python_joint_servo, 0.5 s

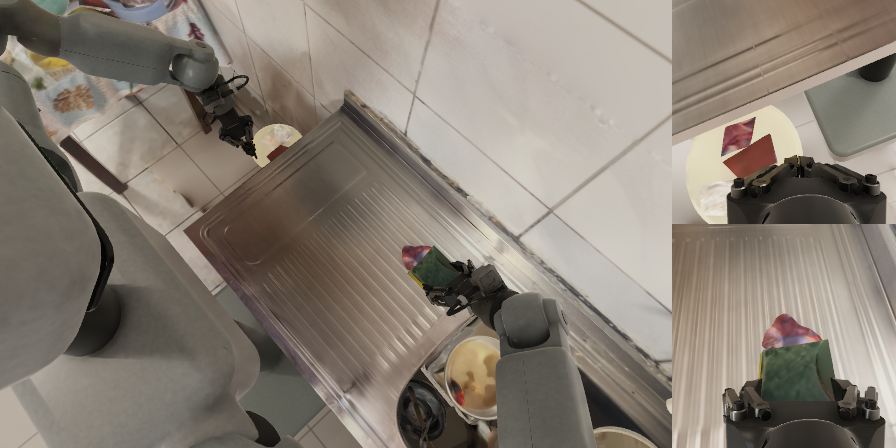R joints 48 27 -109 97 48 -9 -42, 454 -221 30, 9 48 -87, 99 -9 5, 76. L joints 149 14 -80 -97 -11 -14 41, 354 321 -47, 4 -45 -89, -93 30 -19, 4. Camera 160 -210 949, 21 24 -95, 74 -67 0
right.servo_j([0.834, 0.463, -1.904, 1.690, 0.846, -0.151, -0.738])
right.gripper.move(0.076)
left.servo_j([2.600, 0.242, -1.401, -1.693, -0.185, -0.238, 0.724])
left.gripper.move(0.004)

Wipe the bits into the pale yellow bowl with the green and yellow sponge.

right.servo_j([0.783, 0.582, -1.848, 1.773, 0.942, -0.261, -0.604])
right.gripper.move(0.060)
left.gripper.move(0.000)
